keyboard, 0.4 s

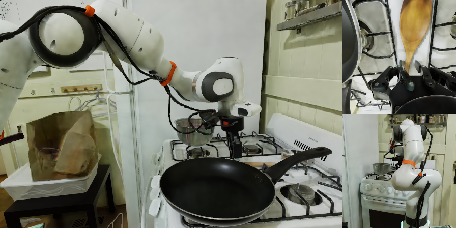R 207 319 666, 8 100 -1, 8 0 100, 44. Camera 336, -1 21 98, 100 4 0

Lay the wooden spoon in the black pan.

> x41
